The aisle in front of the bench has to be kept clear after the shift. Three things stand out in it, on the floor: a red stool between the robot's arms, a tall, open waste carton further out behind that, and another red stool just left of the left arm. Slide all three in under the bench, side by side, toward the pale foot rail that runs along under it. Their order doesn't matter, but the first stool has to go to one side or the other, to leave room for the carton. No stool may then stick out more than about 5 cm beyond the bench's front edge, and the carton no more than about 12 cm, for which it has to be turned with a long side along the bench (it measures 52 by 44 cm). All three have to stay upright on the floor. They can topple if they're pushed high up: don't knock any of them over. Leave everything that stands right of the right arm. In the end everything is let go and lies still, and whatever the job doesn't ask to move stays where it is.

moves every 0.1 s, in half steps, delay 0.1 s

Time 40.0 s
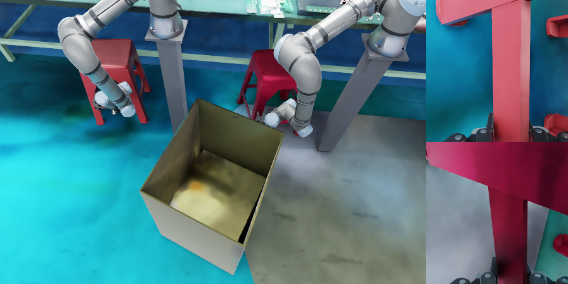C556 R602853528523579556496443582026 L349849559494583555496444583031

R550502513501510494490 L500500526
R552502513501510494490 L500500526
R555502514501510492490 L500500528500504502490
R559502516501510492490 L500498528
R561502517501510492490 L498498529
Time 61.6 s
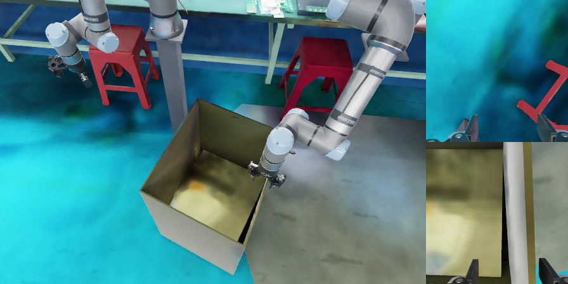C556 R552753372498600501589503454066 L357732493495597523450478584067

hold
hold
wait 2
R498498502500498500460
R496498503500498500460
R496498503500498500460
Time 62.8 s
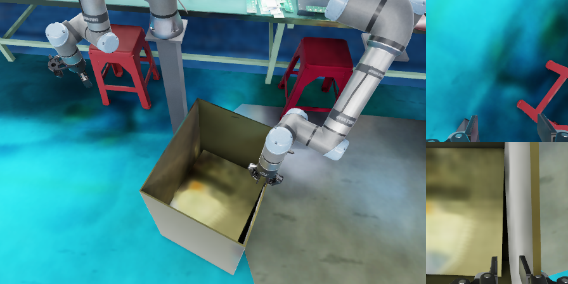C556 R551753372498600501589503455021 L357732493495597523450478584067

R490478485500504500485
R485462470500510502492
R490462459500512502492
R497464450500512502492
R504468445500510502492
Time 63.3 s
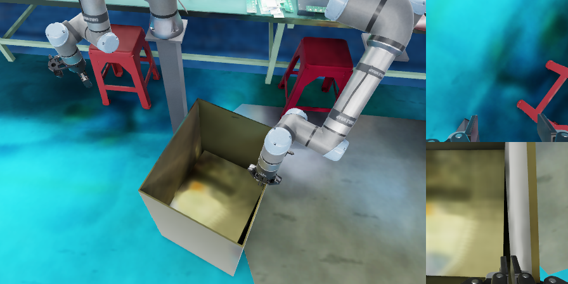C556 R551751371498600502588502452008 L357732493495597523450478584067

R505474451500508502492
R509482452500508502491
R513488454500508500491
R518494455500508500491
R518494455500508500490
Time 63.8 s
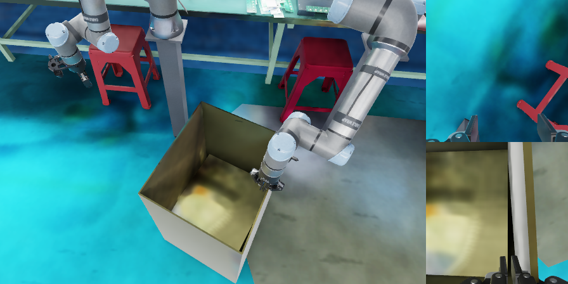C556 R552748364498600502586503448009 L357732493495597523450478584067

R520496455500506500490
R519496453500506500490
R519496453500506502490
R517496453498506502490
R513496464
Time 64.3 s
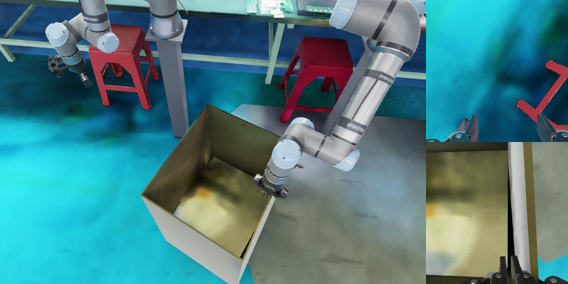C556 R554748357498600502584503445009 L357732493495597523450478584067

R511496466498506502490
R512496468
R512496468
R512496468500504500491
R512496470
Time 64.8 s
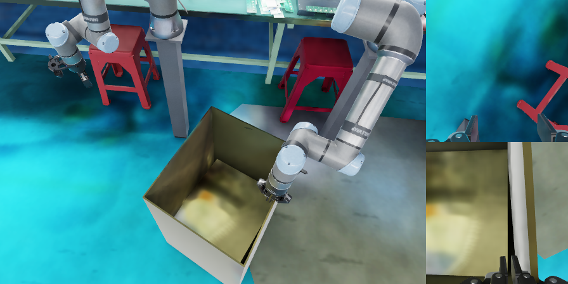C556 R556748353498600502582503443009 L357732493495597523450478584067

R510496472500504500491
R511496476
R511498480
R512500484
R512502486
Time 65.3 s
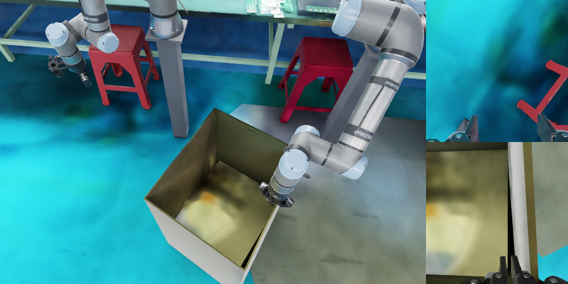C556 R558748349498600502581503442009 L357732493495597523450478584067

R510504486
R510504488
R508504489
R509502491
R507502491
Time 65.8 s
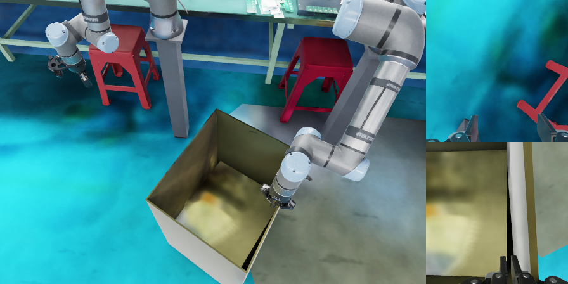C556 R559749348498600502581503442008 L357732493495597523450478584067

R507502491
R507502491
R507502491
R507502491
R507500491
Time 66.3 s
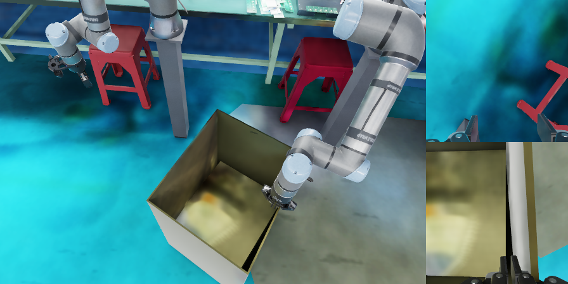C556 R560750347498600502581503442008 L357732493495597523450478584067

R505500491
R505500491
R505500493
R505500493
R503500493
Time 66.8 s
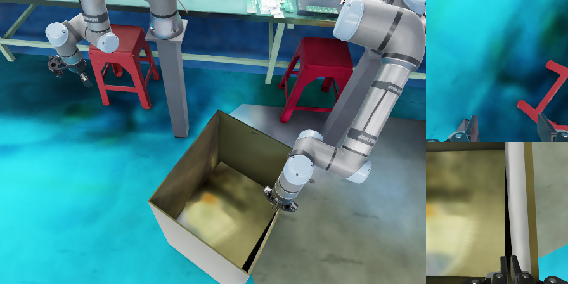C556 R561751346498600502581503442008 L357732493495597523450478584067

R501500496
R501498496
hold
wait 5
R501502496500500500540
R505506493500500500540
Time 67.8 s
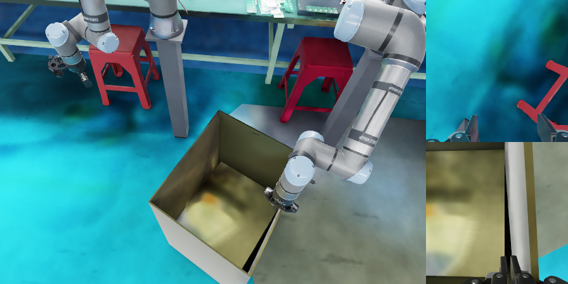C556 R562751346498600502581503442008 L357732493495597523450478584067

R509508493500500500540
R511512492500500500540
R512468498502502500540
R512422500502502500540
R510376503502500500539
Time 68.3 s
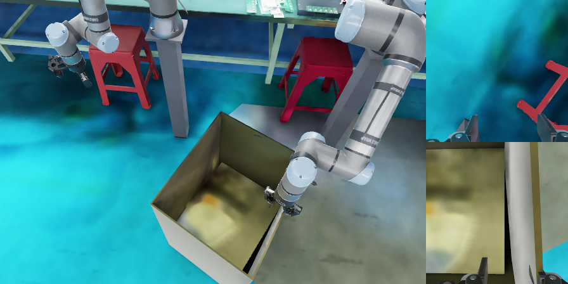C556 R563750344497600501581503442048 L357732493495597523450478584067

R508340503502500500539
R509326505502500498530
R509318505502500498515
R509360505
R507406505
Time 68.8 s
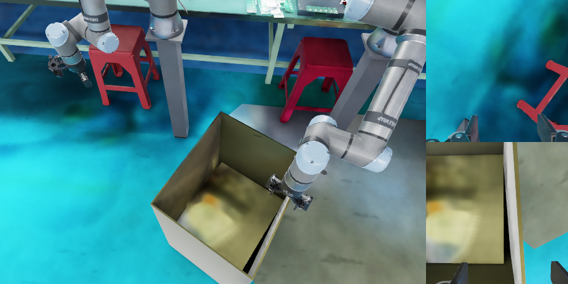C556 R563726343497600502581503442087 L357732493495597523450478584067

R507448505
R505478505
R505494507
R505500507
R503504506
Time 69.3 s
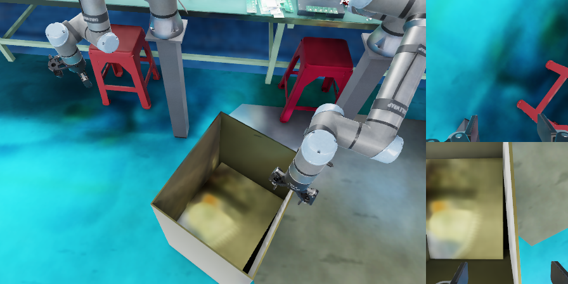C556 R564717343497600502581503442087 L357732493495597523450478584067

R503504504
R500504502
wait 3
L503502490
L510502460498496500500
L524502416494492501500
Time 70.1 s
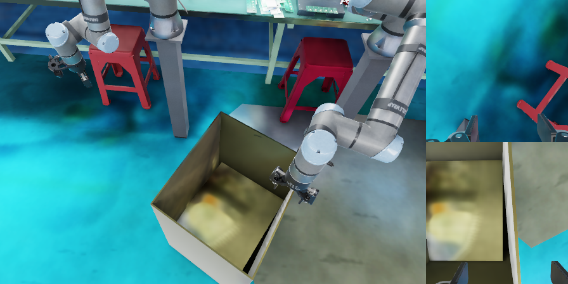C556 R564717344498600502581503441087 L358732493495597523450478584067

L545504362492488501500
L571504310488482502500
L607504264484478502500
L595504304488482502500
L630504283486480500500
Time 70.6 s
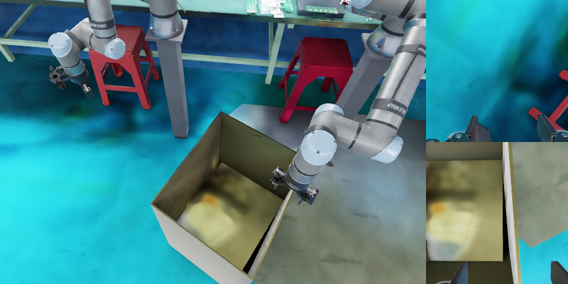C556 R564717344498600502581503441087 L365732472493598518445481581067

L670502267484478498500
L645502313488482498500
L690502294485478496500
L648502351490484497500
L698500336487480494500
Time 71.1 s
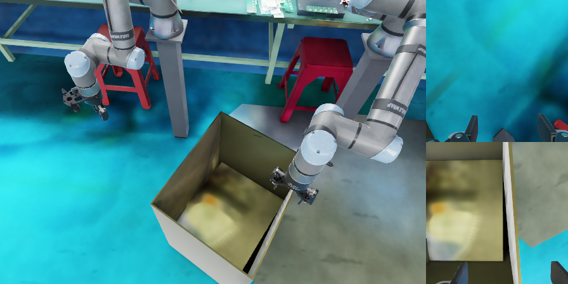C556 R564717344498600502581503441087 L387733441492599510436487576067

L748500330487476492500
L711500364489480494500
L753498366489478492500
L691498408493484493500
L727498410493482491500
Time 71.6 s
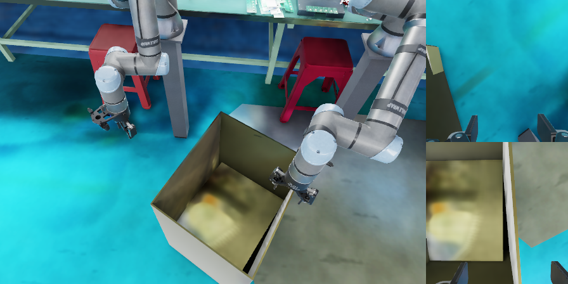C556 R564717344498600502581503441087 L418733418494600503428494569067

L753498423492480489500
L708498443495484491500
L724498453497484490500
L716496469497484490500
L701496479497486492500
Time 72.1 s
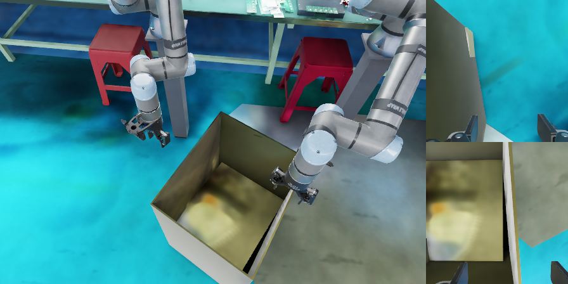C556 R564717344498600502581503441087 L451732407499600499422500563067

L662498488499488494500
L610500494499492496500
L566500498
L534500499
L516500500
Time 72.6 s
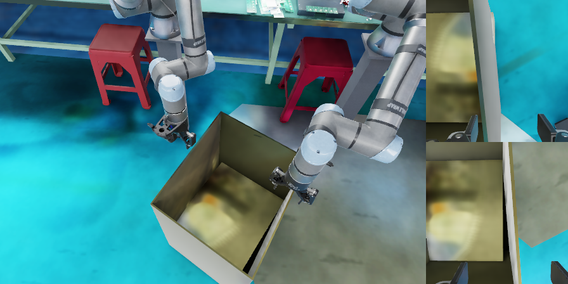C556 R564717344498600502581503441087 L473732405502600499419502558067

L508500499
L504500499
hold
hold
hold
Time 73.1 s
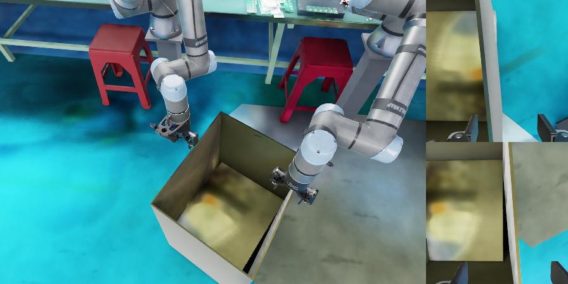C556 R564717344498600502581503441087 L475732405502600499418503558067

hold
L500512500500500500495
L500524500500500500495
L502536500500500500495
L502542498
L504546499
L504546499
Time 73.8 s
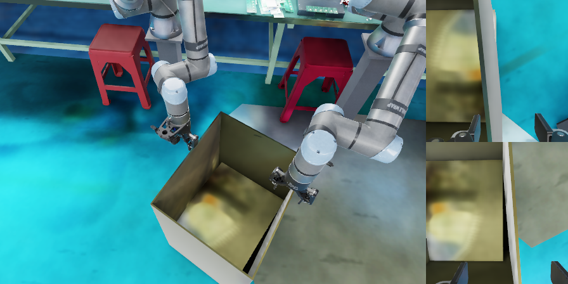C556 R564717344498600502581503441087 L475736405502600499418502558062

L504546499
L502538500
L502534498
L502532498
L502530498
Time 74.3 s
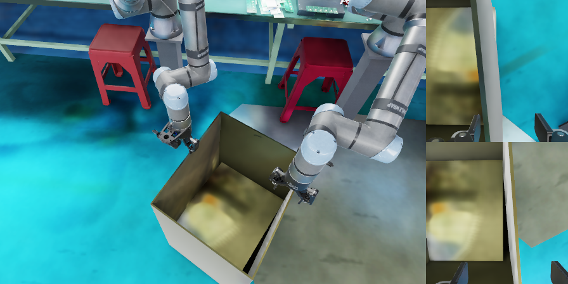C556 R564717344498600502581503441087 L475742405502600499418502558062

L502528498
L502526500
L502524500
L502522500
L500520500
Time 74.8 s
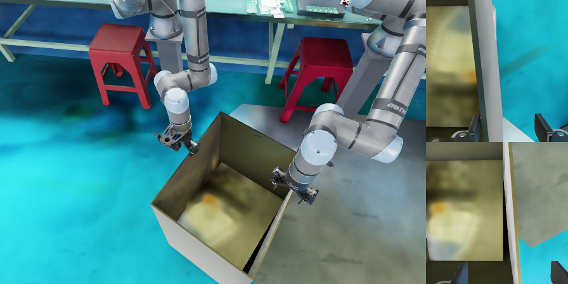C556 R564717344498600502581503441087 L475746405502600499418502558062

L500518498
L500516498
L500514498
L500512498
L500512498
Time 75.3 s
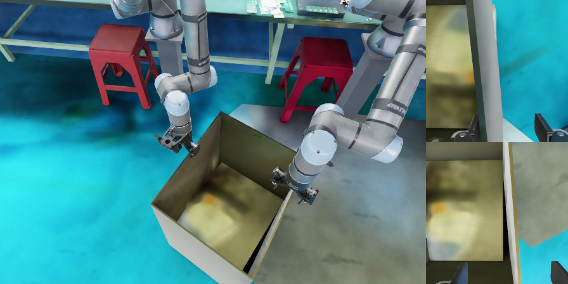C556 R564717344498600502581503441087 L475749405502600499418502558062

L500510500
L500510500
L500508500
L500508500
L500508498
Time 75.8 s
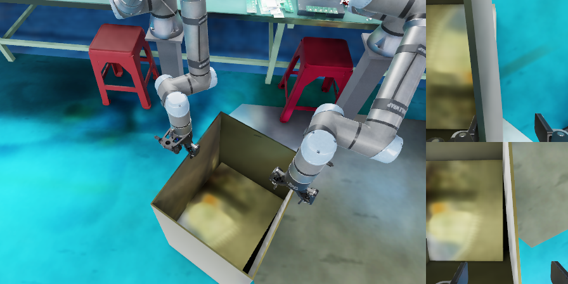C556 R564717344498600502581503441087 L475750405502600499418502558062

L500508498
L502508498
L500508498
L500508500
L500508500
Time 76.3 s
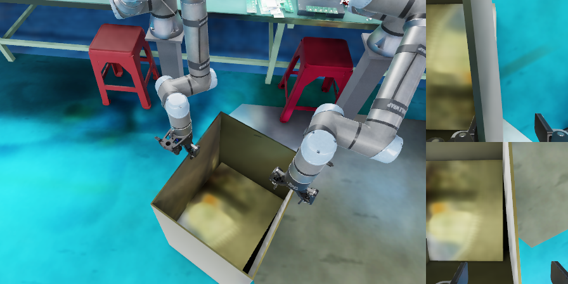C556 R564717344498600502581503441087 L476752405502600499418502558062

L500506500
L500504500
hold
hold
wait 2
L500500498500500500460
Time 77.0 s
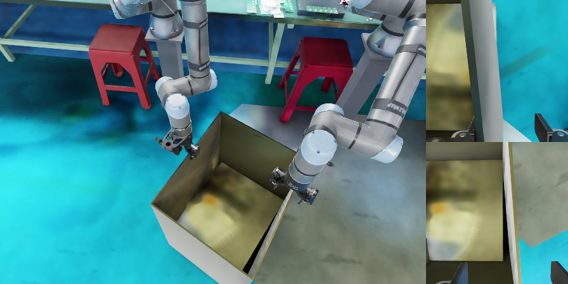C556 R564717344498600502581503441087 L475753405502600499418503558062

L500498500500500500460
L500498500500500500460
hold
L500496500500500500460
L500496500500500500462
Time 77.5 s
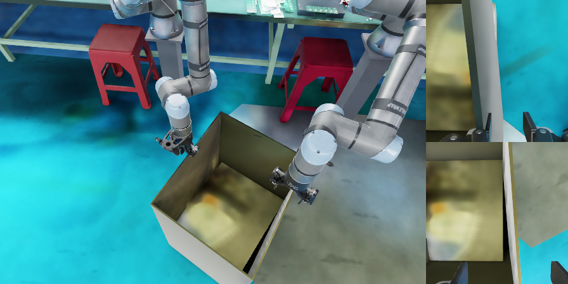C556 R564717344498600502581503441087 L476753405502600499418503558030

L507488495500500500477
L516482488500500500478
L518480487500500500483
R500500512502498502500 L520478485500500500492
R498500525506498501500 L523474480498500498492
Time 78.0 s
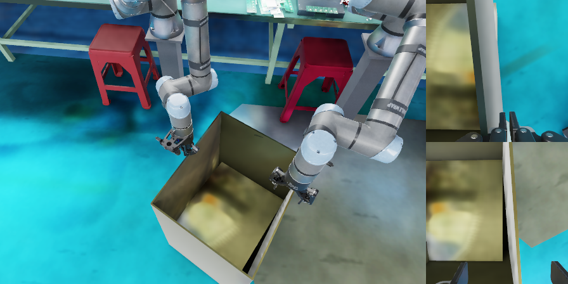C556 R564717344498600502581503441087 L477751404502600499418502558007

R495500537510496503500 L523474480498500498492
R495498537510496503500 L522476483
R495500535510496503500 L518482497498504500492
R496500531508496501500 L514486512498506500492
R496500527506498501500 L510492527498508500492
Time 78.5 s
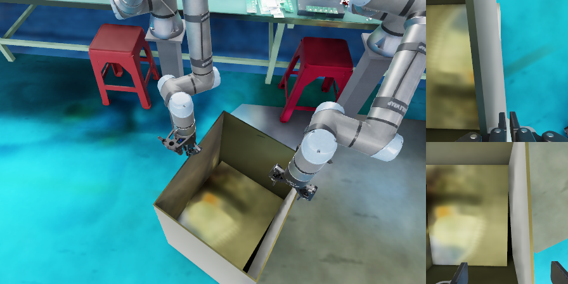C556 R564717348497600506582506443087 L479748403502600499419502558008

R496498525506498501500 L507494537500510500491
R495498523506498501500 L506496542500510500491
R495498523506498501500 L504496544500512500491
R495498523506498501500 L505496546500512500491
R497498523506498501500 L505498546498512500492
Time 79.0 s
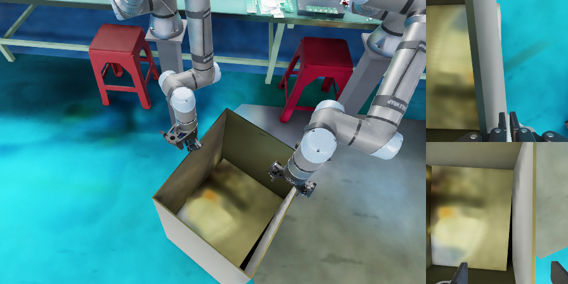C556 R563718351496599509583509444087 L480748409502600499422502562008

R497498523506498501500 L507498546498512500492
R497498523506496501500 L509498545498512500492
R497498523506496501500 L509496545498510500492
R496500525506496501500 L509496545500510500492
R496500525506498501500 L511496545500510500492
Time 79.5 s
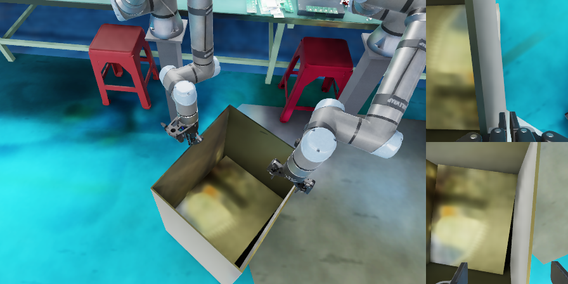C556 R563717354495599513584511446087 L481748416501600499426501567008

R496500525506498501500 L511498545500512500492
R496498525506498501500 L511498545500512500492
R497498523506498501500 L511498545500512500492
R497498523506498501500 L511498545498512500492
R497498523506498501500 L513498545498512500492
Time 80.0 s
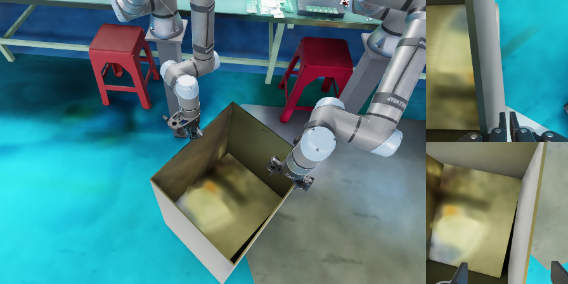C556 R562718358495599516584513447087 L482747423501600500430501571008

R497498523506498501500 L513498545498512500492
R495498523506498501500 L513498545500512500492
R495498523506498501500 L513498545500510500492
R495500523506498501500 L513498545500510500492
R495500523506498501500 L513498547500510500492
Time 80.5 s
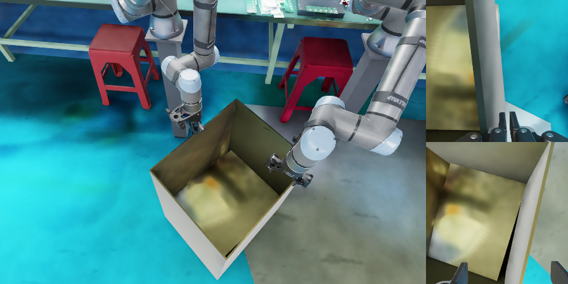C556 R562718361494598519585515449087 L484747430500600500434501575008

R497500523506496501500 L513500547500510500492
R497498523506496501500 L515500546500512500492
R498498525506496501500 L515500546500512500492
R498498525506498501500 L517500546500512500492
R496498525506498501500 L517500546500512500492
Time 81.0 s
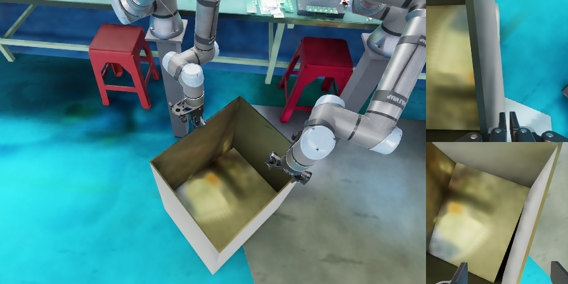C556 R562718364493597521585517451087 L486747437500600500438500579008

R496498525506498501500 L517500546500512500492
R495498523506498501500 L517502546500512500492
R495498523506498501500 L517502546500512500492
R497500523506498501500 L517502546500512500492
R497500523506498501500 L519500544500510500492
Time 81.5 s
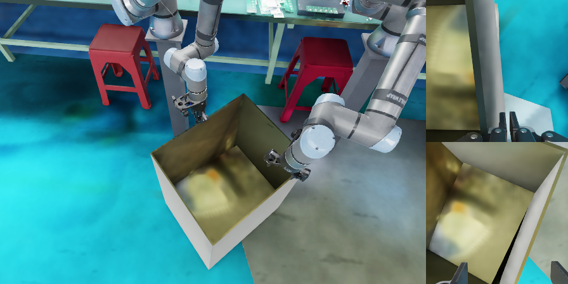C556 R561718367492597524586519452087 L488747444500600500443500582008

R497500523506498501500 L519500544500510500492
R497498523506498501500 L519500544500510500492
R497498523506496501500 L521500545500512500492
R495498523506496501500 L521500545498512500492
R495498523506496501500 L521500545498512500492
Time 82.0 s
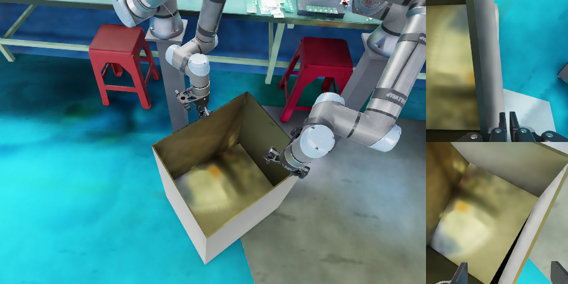C556 R561718370491596527586521454087 L491747451500600500448500585008

R496498525506498501500 L521502545498512500492
R497498523506498501500 L520502543500512500492
R497498523506498501500 L520502543500512500492
R497498523506498501500 L522500543500510500492
R497498523506498501500 L522500543500510500492
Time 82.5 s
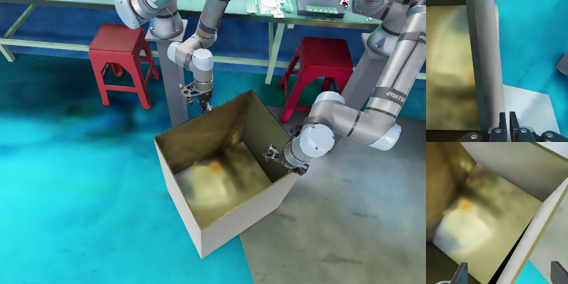C556 R560718373490595530587523456087 L495747458500600500453500589008

R496498525506498501500 L524500543500510500492
R496498525506498501500 L524500543500512500492
R496500525506498501500 L524500543500512500492
R496500525506498501500 L524500543500512500492
R497500523506498501500 L524500543500512500492
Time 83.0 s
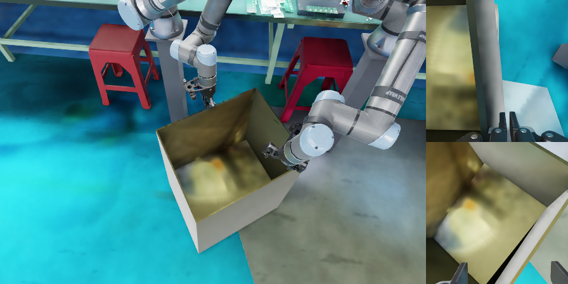C556 R560718377489594533587525458087 L498747464500600500459500591008

R497498523506496501500 L524502541500512500492
R497498523506496501500 L526502541500510500492
R497498523506496501500 L526502541500510500492
R497498523506498501500 L526500541500510500492
R495498523506498501500 L528500542498512498492
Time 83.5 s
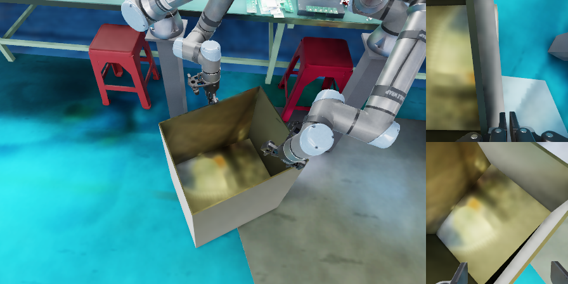C556 R560718380488593536588526460087 L502747470500600500464500593007

R495498523506498501500 L528500542500512498492
R496498525506498501500 L528500542500512500492
R497498523506498501500 L528500540500512500492
R497498523506498501500 L528500538500512500492
R497498523506498501500 L528500538500512500492
